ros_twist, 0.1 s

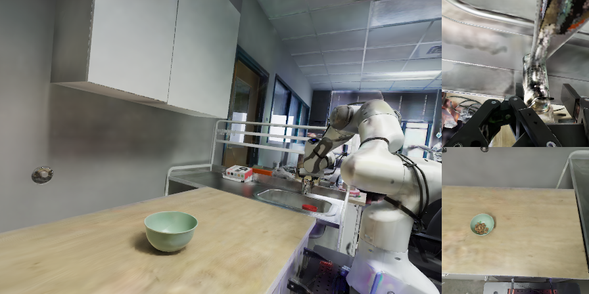R 327 -779 97, 10 -62 -78, 98 19 -2, 50. Camera 107 754 331, 52 -85 -5, -85 -52 12

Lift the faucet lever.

twist: {linear: {x: 0.000, y: 0.000, z: 0.000}, angular: {x: -0.03, y: -0.01, z: 0.00}}
gripper: {position: 0.050}
